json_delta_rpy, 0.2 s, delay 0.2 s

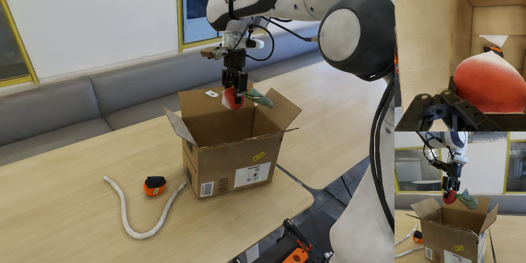R 548 -83 383, -23 15 -96, 94 -22 -26, 69. Camera -30 429 790, 69 -44 -58, -53 -85 0

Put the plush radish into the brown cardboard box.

{"arm": {"position": {"x": -2.5, "y": -3.9, "z": -3.2}, "rotation": {"roll": 0.3, "pitch": -0.1, "yaw": -0.3}, "grip": 0.35}}
